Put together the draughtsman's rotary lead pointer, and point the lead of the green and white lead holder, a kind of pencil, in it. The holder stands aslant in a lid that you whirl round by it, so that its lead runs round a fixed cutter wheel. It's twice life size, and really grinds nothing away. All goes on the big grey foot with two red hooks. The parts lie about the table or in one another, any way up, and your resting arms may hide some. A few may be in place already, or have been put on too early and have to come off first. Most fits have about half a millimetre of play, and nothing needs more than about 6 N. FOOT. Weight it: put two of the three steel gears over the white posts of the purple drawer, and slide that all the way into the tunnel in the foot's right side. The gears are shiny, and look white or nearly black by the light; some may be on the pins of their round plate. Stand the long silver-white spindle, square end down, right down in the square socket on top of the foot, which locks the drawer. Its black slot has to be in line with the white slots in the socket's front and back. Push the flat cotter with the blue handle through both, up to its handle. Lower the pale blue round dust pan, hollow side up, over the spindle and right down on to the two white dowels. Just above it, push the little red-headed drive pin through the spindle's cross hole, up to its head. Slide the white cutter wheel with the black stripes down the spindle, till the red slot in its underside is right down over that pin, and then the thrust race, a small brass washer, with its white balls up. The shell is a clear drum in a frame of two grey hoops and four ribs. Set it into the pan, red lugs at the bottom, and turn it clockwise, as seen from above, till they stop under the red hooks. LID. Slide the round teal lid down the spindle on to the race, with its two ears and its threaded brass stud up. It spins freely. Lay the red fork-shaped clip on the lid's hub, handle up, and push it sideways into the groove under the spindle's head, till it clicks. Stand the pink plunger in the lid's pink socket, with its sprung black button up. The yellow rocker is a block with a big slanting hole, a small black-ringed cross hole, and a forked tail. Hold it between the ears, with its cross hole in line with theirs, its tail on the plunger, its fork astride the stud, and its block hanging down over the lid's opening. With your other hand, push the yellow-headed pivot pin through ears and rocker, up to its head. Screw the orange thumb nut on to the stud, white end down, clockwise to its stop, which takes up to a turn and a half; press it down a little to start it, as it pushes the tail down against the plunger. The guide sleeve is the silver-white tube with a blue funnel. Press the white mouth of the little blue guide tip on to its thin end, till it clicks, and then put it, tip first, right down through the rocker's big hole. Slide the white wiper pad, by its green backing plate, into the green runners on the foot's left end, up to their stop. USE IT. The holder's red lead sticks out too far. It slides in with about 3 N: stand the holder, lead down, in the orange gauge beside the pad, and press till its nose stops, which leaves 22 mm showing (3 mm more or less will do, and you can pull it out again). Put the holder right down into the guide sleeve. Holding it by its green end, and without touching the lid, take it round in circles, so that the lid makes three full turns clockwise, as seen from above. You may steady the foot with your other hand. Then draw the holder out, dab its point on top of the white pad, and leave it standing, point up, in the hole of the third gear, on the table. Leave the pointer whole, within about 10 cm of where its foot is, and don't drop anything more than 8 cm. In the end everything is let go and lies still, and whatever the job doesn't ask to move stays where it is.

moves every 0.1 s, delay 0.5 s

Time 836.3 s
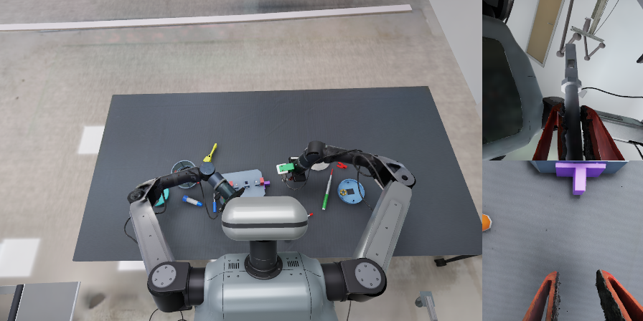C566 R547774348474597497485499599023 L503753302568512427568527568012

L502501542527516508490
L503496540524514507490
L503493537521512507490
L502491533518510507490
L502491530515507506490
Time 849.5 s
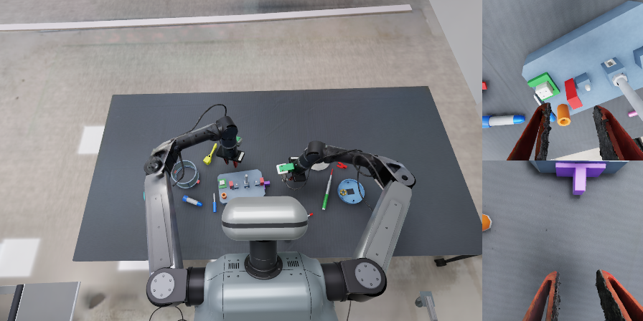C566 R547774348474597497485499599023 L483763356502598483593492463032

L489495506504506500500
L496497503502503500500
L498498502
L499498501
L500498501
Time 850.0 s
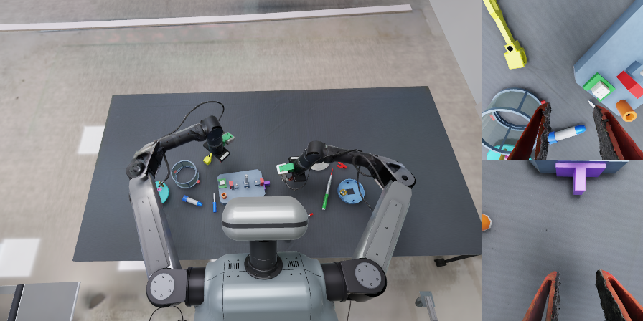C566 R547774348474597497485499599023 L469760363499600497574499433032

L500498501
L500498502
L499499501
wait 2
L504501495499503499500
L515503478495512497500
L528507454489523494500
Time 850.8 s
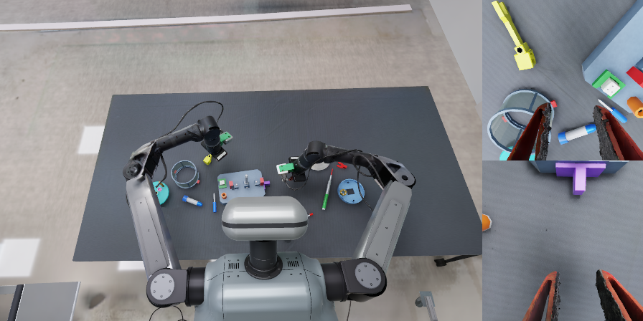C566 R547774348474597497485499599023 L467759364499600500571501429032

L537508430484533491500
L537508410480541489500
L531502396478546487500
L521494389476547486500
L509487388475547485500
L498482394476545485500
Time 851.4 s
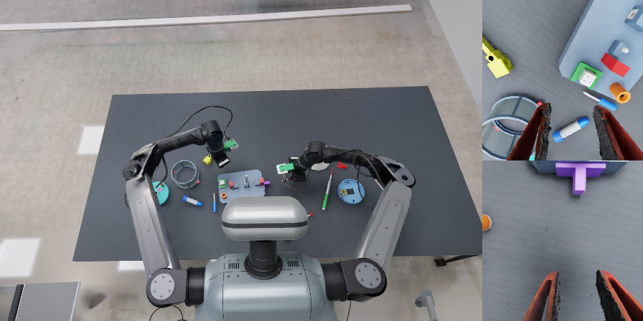C566 R547774348474597497485499599023 L474759352504599491552490415032

L488479405477540486500
L482479422480533488500
L482482443484525490500
L488488466490515494500
L496495486496505498500
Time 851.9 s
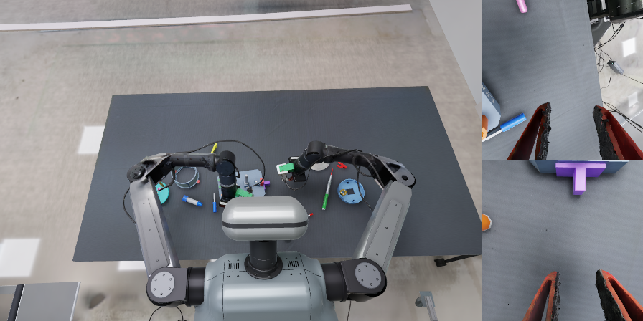C566 R547774348474597497485499599023 L486756300503585448468452418032

L500499496
L501500498
L500500498
L500500498
L500500498
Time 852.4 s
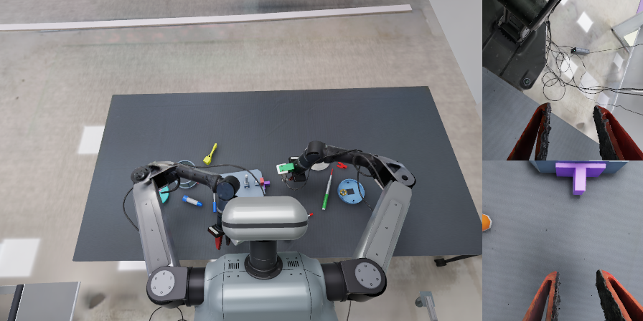C566 R547774348474597497485499599023 L480748270489570429430445456032

hold
L501502501500501499500
L502508506502502496500
L504517515505503491500
L505526524508503488500
L503532532510503487500
L500537537513505486500
L496539542515507486500
L491540545517508488500
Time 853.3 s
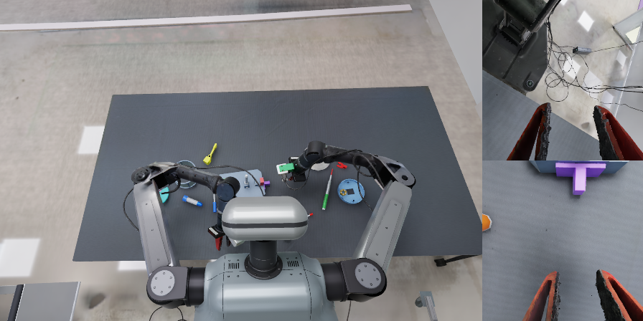C566 R547774348474597497485499599023 L480750271490571431425449458032

L485540547518509491500
L479539546517510494500
L475536545517510496500
L472532542516509499500
L471527535514508501500
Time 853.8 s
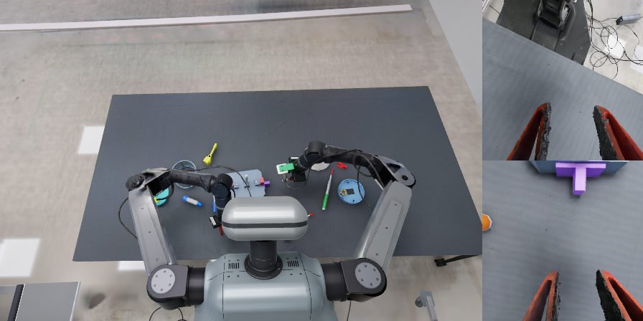C566 R547774348474597497485499599023 L482768288504586450409482462032

L473522529511507502500
L477516521508505503500
L484509514505503503500
L492504506
L496502503
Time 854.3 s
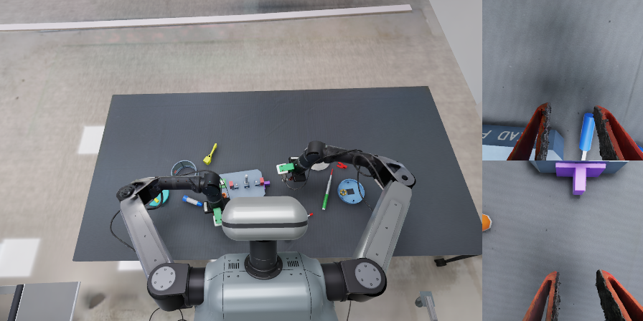C566 R547774348474597497485499599023 L472785309505597478402501481032

L496501503
L496501503
L496501503
L496501502
L498501502
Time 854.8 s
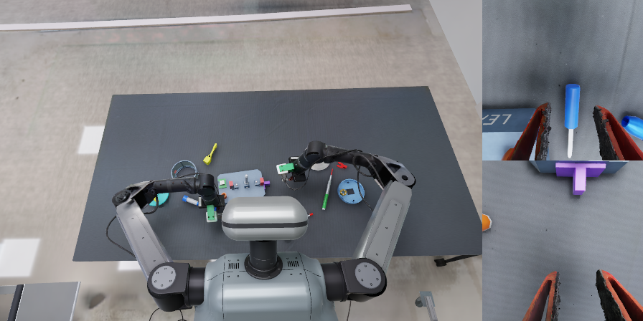C566 R547774348474597497485499599023 L465791316502599487401501490032

hold
hold
hold
hold
L502506499
L503511498
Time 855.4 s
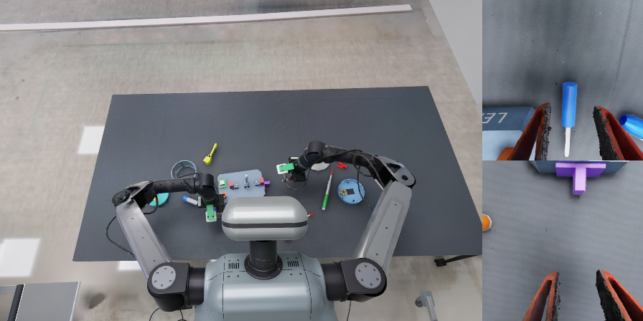C566 R547774348474597497485499599023 L464791316501599487401500489032

L505514497499501499500
L506514498
L506509499
L505508498
L503510499
L503512498
L503507499
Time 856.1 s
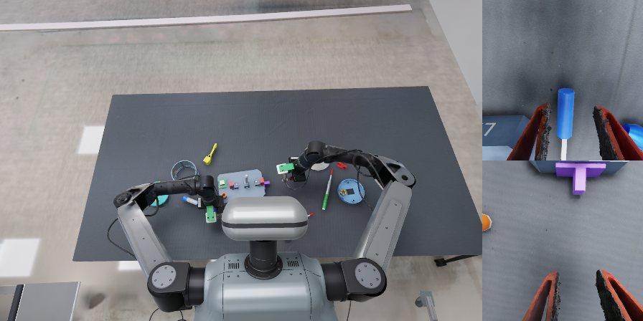C566 R547774348474597497485499599023 L464796316500599487401499489032

L504502500
L504501500
L503501500499501499468
L504501500499501499468
L505501500500500498483
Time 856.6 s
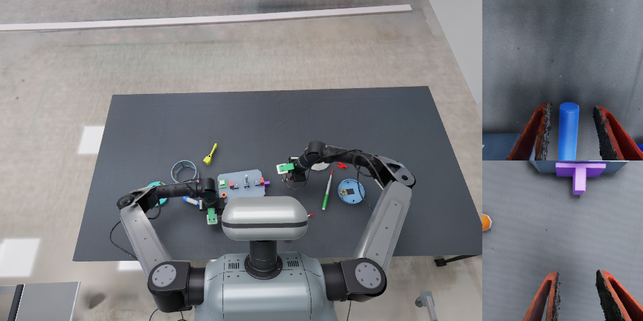C566 R547774348474597497485499599023 L464801315500599487401499489032

L505501500500500498487
L504501499500500499487
L503501499500500499487
L503493499
L503486499
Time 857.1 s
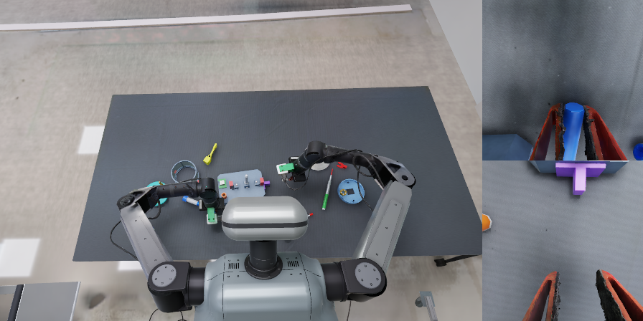C566 R547774348474597497485499599023 L464801315500599486401499490014

L501475499
L499467501
L497478501
L496492500
L495498499
L496498499
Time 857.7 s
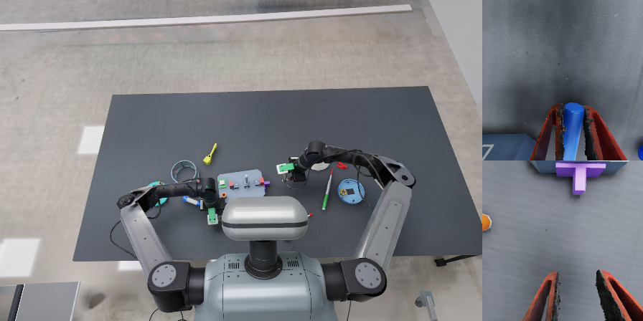C566 R547774348474597497485499599023 L466798314502599486401501490014

L498498499
hold
hold
hold
hold
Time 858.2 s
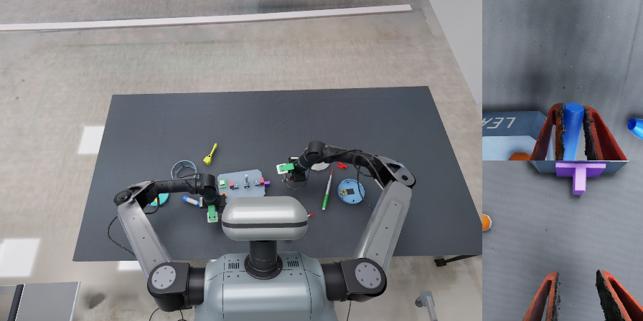C566 R547774348474597497485499599023 L466792315502599487400501491014

L502488500503501499490
L505475500506503498490
L517466502509505497490
L528464500509506497490
L528476499506506498490
L524488499503505498490
L518495499501503499490
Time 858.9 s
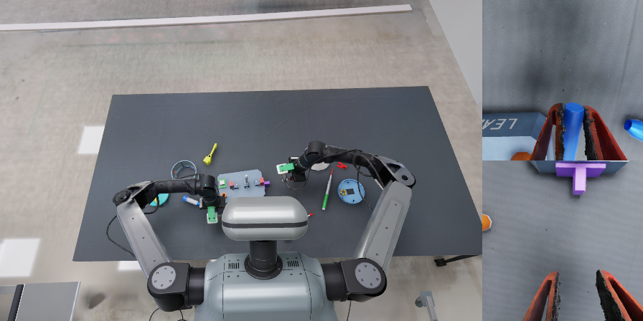C566 R547774348474597497485499599023 L467788314503599488400502492014

L516495499501502499490
L518495499502502499490
L517494500502503499490
L517494500502503499490
L517496501
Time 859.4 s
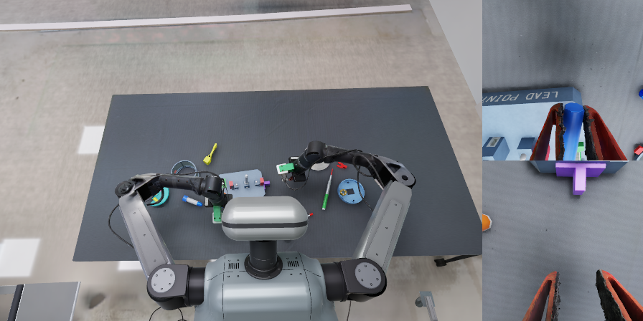C566 R547774348474597497485499599023 L476777315505600498400505498014

L518499500
L519501500500500500490
L518501501
L518501501
L518501501500499499490
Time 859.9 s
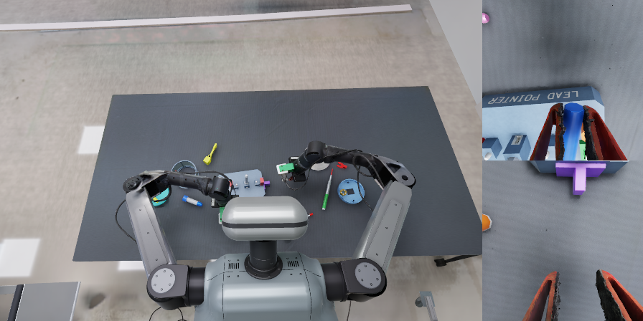C566 R547774348474597497485499599023 L482775315506600500400506500014

L518501500
L517504500499498500490
L517507500498497501490
L516509500498496501490
L516508500498496501490
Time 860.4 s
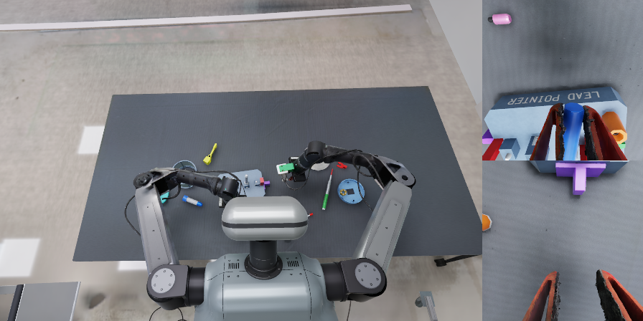C566 R547774348474597497485499599023 L490775315506600500400506500014

L515508500498497501490
L515507500498497500490
L513506499498497500490
L509507500498496501490
L507509500498496501490
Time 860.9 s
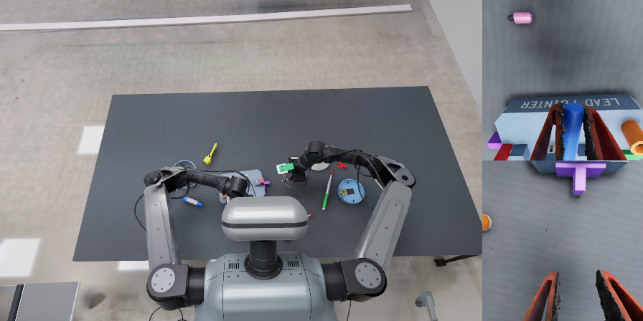C566 R547774348474597497485499599023 L497777315505600498400505494014

L506510500498496502490
L505509500498496502490
L506507500498496501490
L505507501498496501490
L505506501499497501490
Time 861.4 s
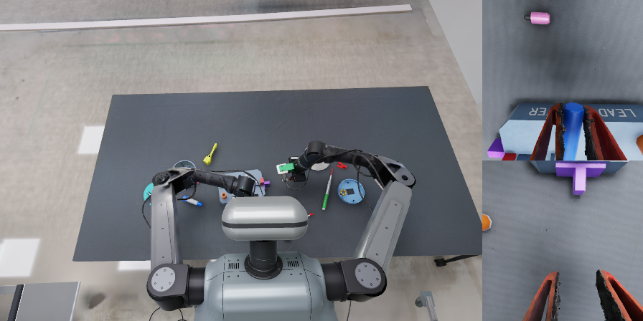C566 R547774348474597497485499599023 L502780315504600495401503487014

L504506500499498501490
L504504500
L503504501
L502504502500499500490
L502505502
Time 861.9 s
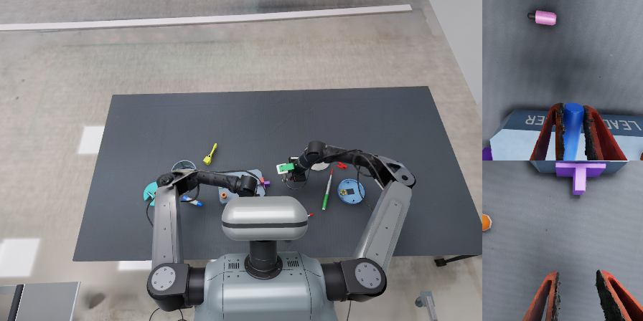C566 R547774348474597497485499599023 L503784315502600492402500481014

L502504503
L502504503
L502504502
L502504502
L502504502
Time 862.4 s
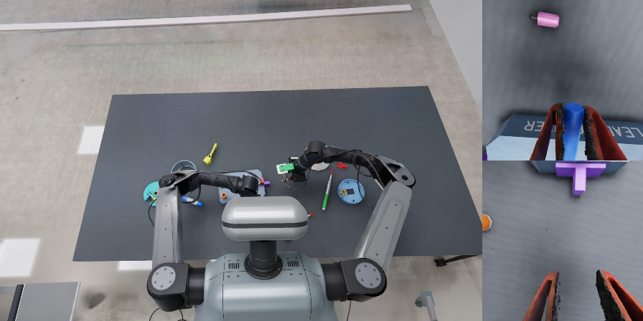C566 R547774348474597497485499599023 L504786314501600490402499479014

L502503503
L502503502
L501504502
L502504502
L502504503
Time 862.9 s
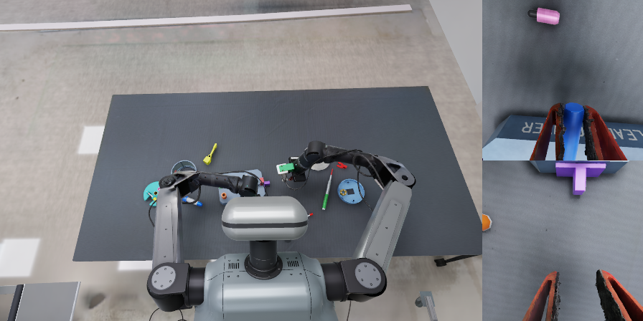C566 R547774348474597497485499599023 L503787315501600490403499478014

L501504503
L501503502
L502502502
L502502502
L502501502
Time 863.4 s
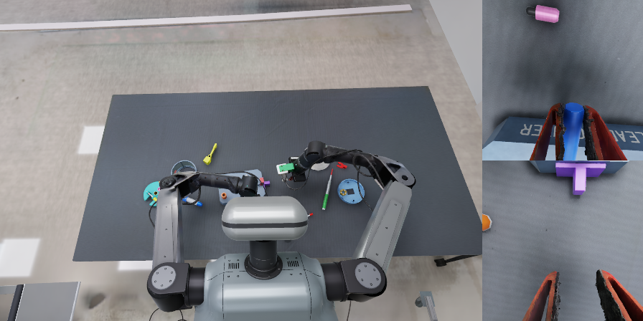C566 R547774348474597497485499599023 L503789315501600490402499478014

L502501501
hold
hold
hold
hold
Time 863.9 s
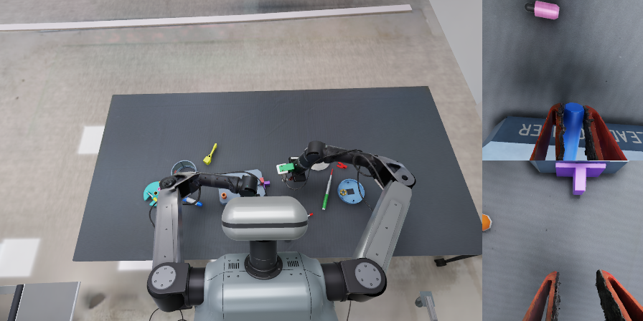C566 R547774348474597497485499599023 L503789316501600490403498478014

hold
hold
R497501499499502502500
R490506497497507507500
R482512495493514513500
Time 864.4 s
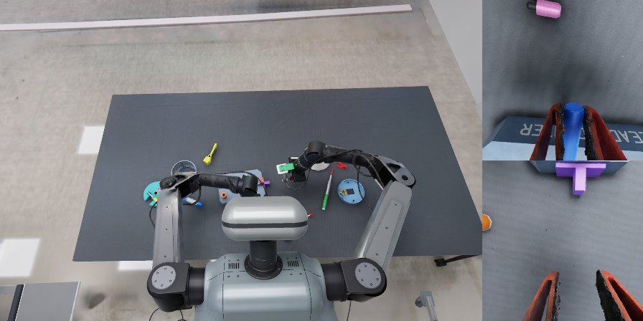C566 R547774348474597497485499599023 L504790316501600491403499478014

R478518492489519517500
R478520493487523520500
R480520496486526521500
R486518499485526520500
R491516501486523517500
R496513503489519513500
R499510501493512508500
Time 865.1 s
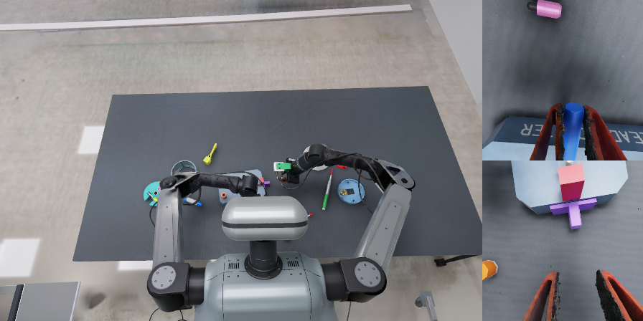C566 R539776347457590496501505600023 L504790316501600491403499478014

R502507499497505503500
R502504499
R501502500
hold
hold
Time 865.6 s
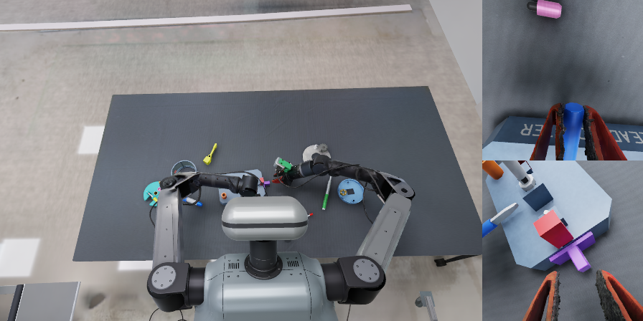C566 R530782348428570502535534587023 L504790316501600491403499478014

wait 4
L500500501499499500490
L501500502
L502500502498500500490
L502499502
L502499502498500499490
L502499502
L501499503
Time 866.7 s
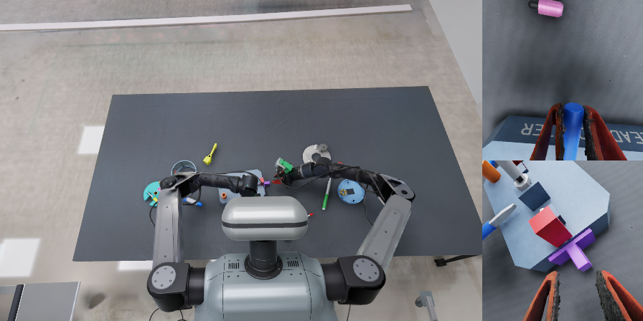C566 R530783348427569502537536586023 L504790316501600490403499477014

L500499503
L500498503
L500498503499500500490
L500498504
L500499504
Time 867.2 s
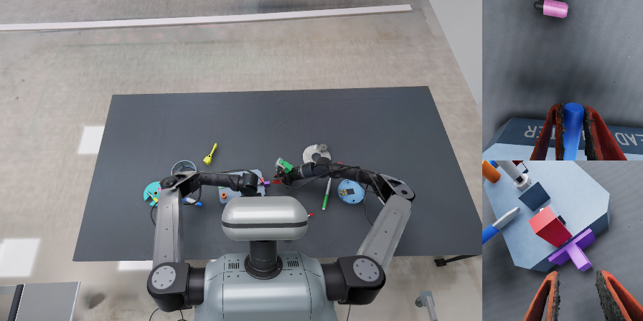C566 R530783348427569502537536586023 L505790317502599487403499477014

L500499503
hold
hold
hold
hold
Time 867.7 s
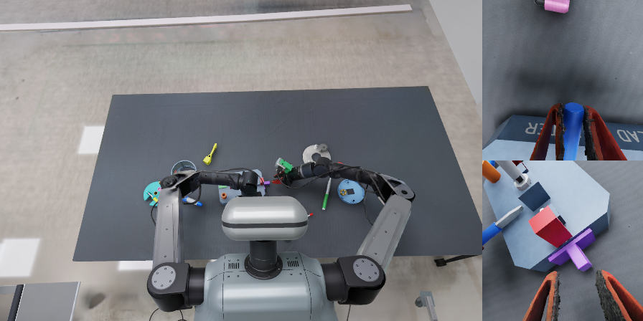C566 R530783348427569502537536586023 L505790318502599487403499477014

hold
hold
hold
hold
L499500501
L498500501
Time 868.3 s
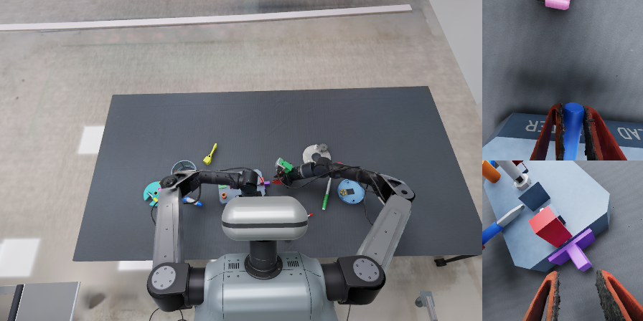C566 R530783348427569502537536586023 L505790319502599486403499477014

L497500501
L497500501
L499500502
hold
L500500503
L500500503
L500500503
L500500502
L500500502
L500500502
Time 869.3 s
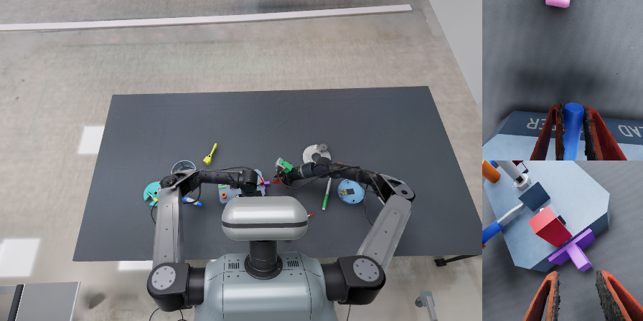C566 R530783348427569502537536586023 L505790319502599486402499478014

L500500502
L500500502
L500499503
L500499503
L500500503
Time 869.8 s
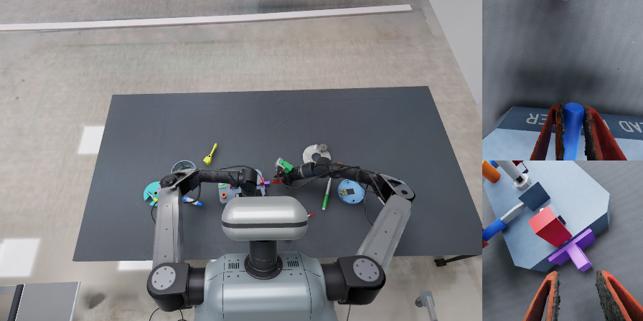C566 R530783348427569502537536586023 L505790321502599486403499477014

L501500503
L501500503
L500500503
L500500503
L501500503
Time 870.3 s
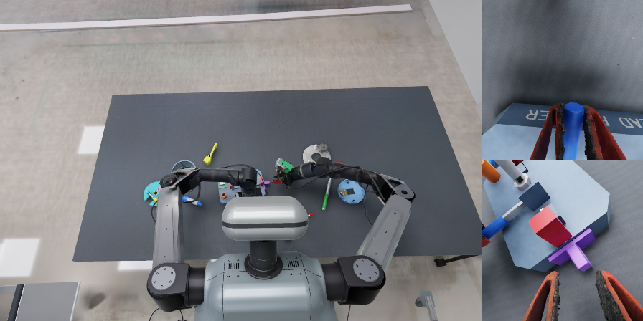C566 R530783348427569502537536586023 L504790322502599486403499477014

L501500504
L501499503
L500499503
L500500503
L500500504
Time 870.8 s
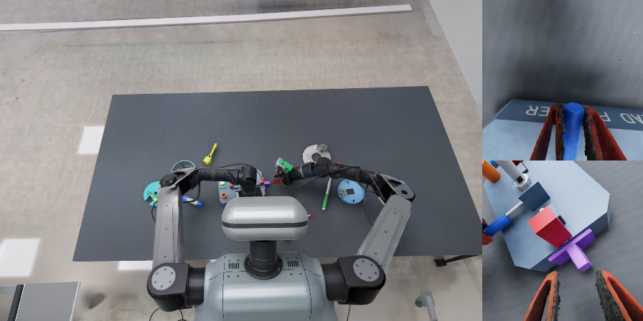C566 R530783348427569502537536586023 L504790323502599486403499477014

L501500504
L501499503
L500499503
L500499503
L500500504
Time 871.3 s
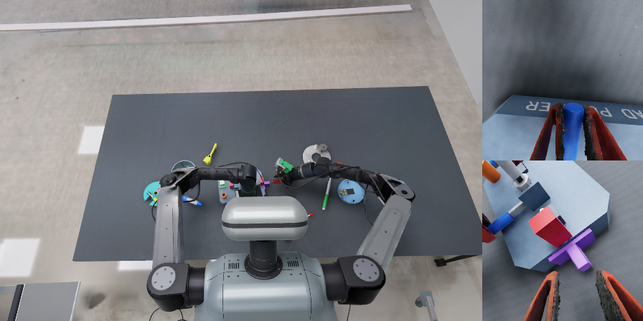C566 R530783348427569502537536586023 L504790324502599486403499477014

L500500504
L500499504
L500499504
L500500504
L501500504
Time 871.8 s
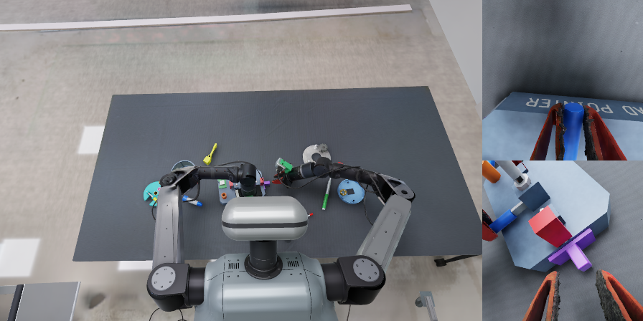C566 R530783348427569502537536586023 L504790325502599486403499477014

L500499504
L501499503
L501499503
L500499504
L500500504
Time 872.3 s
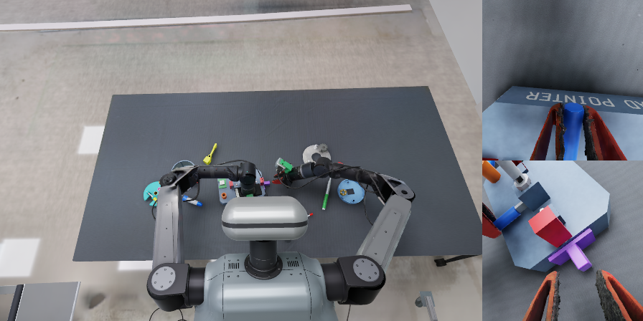C566 R530783348427569502537536586023 L503790327502599486403499477014

L500499504
L501499504
L500499504
L500500504
L500500504
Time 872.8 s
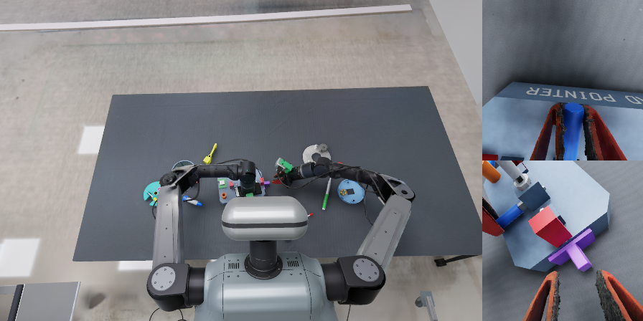C566 R530783348427569502537536586023 L503790328502599486403499477014

L501499504
L501499503
L501499503
L501499504
L500500504
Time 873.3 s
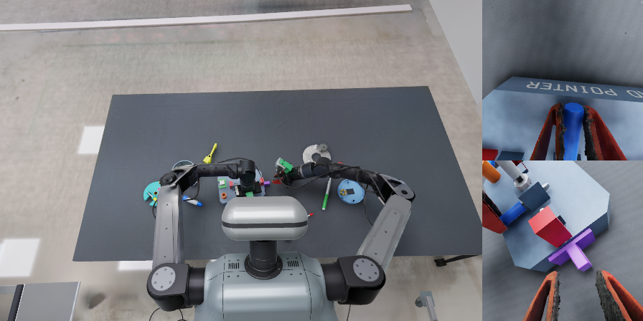C566 R530783348427569502537536586023 L503790329502599486403499477014

L500499504
L501499504
L501500503
L500500504
L500500504
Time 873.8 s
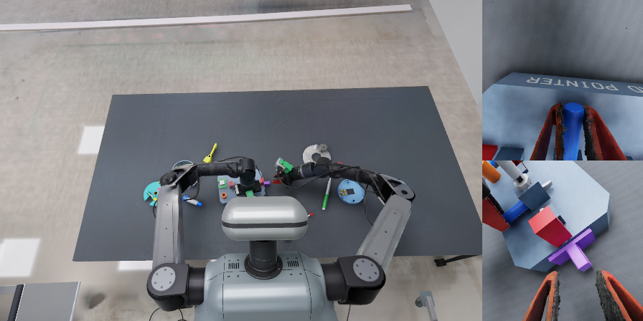C566 R530783348427569502537536586023 L503790330502599486403499477014

L501500504
L501500503
L500500503
L500500503
L501500503
L500500503
L500500500500500500490
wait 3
R505496499500500500517
R509491499500500500517
R510491500500500500510
R509489500 L500500500500500500514
R510489499 L499500500500500500510
